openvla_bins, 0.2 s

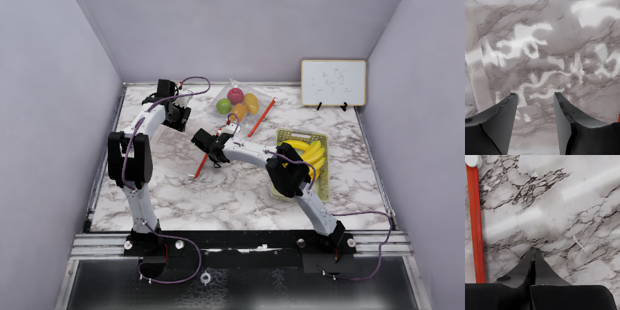R -34 -7 1070, 19 -19 96, 93 36 -11, 0. L -225 -120 1058, 15 2 99, 92 36 -15, 41. Camera 951, 1 -49 -87

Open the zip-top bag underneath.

130 132 132 127 131 126 0 128 129 145 128 127 127 114
